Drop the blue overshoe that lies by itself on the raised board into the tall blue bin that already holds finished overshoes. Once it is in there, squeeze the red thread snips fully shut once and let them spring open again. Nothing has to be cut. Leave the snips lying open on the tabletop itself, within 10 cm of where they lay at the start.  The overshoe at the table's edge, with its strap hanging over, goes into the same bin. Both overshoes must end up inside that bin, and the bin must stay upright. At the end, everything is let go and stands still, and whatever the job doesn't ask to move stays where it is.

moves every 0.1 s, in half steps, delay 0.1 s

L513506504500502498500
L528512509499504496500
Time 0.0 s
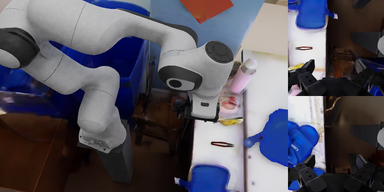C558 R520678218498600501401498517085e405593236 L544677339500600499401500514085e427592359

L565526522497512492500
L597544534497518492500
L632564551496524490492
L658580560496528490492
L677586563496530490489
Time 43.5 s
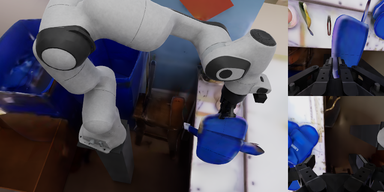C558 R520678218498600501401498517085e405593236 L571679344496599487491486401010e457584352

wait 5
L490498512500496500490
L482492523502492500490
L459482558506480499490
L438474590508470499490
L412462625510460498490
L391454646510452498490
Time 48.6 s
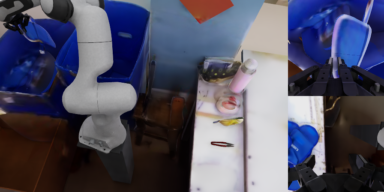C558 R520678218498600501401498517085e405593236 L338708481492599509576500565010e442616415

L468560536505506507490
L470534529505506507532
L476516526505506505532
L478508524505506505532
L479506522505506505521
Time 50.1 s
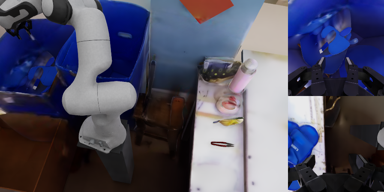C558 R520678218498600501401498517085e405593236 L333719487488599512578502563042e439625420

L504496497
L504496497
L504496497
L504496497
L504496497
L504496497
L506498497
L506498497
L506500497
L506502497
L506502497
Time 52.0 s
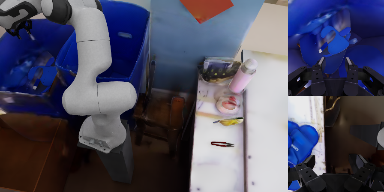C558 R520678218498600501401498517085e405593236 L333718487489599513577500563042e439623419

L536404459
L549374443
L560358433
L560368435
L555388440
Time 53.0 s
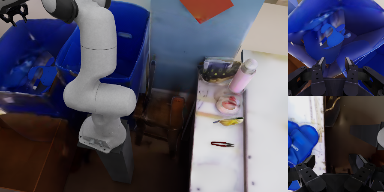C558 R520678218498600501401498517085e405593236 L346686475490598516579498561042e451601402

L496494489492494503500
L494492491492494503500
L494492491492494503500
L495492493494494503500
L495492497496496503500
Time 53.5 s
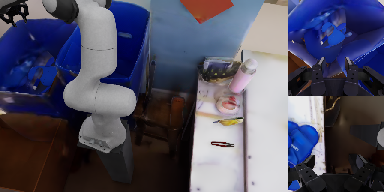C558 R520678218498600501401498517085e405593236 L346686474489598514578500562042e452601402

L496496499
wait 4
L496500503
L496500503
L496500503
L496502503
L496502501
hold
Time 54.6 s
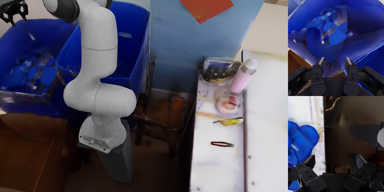C558 R520678218498600501401498517085e405593236 L346685474488599513578501563042e452601402

hold
hold
hold
hold
hold
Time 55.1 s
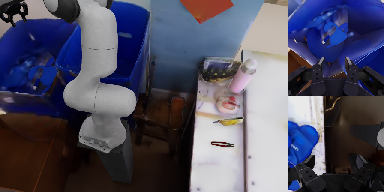C558 R520678218498600501401498517085e405593236 L345685474488599512578502563042e452601403

hold
hold
hold
hold
hold
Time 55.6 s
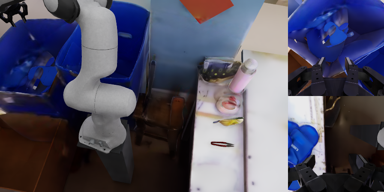C558 R520678218498600501401498517085e405593236 L345685474488599512577502563042e452601403

hold
hold
hold
hold
hold
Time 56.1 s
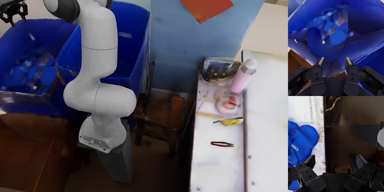C558 R520678218498600501401498517085e405593236 L345685474488599512577502563042e452601403

done
